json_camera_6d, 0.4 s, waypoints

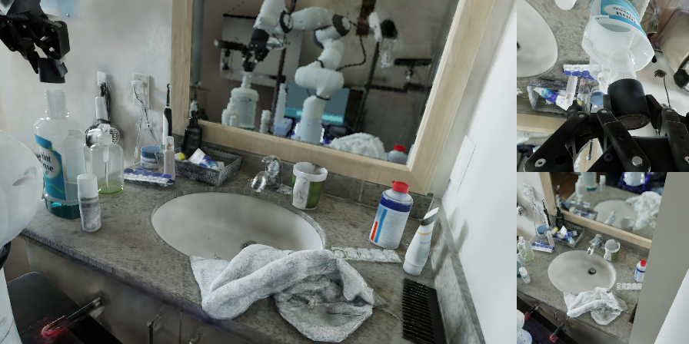R -403 -201 613, -1 66 75, -98 -16 12, 43. Camera 400, 11 -92 -37
{"arm": {"position": [-0.403, -0.201, 0.613], "rotation": [-0.203, 0.732, -0.651, -0.979, -0.162, 0.123], "gripper": 0.043}}

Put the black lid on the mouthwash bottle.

{"arm": {"position": [-0.405, -0.173, 0.627], "rotation": [-0.202, 0.743, -0.639, -0.979, -0.162, 0.121], "gripper": 0.003}}
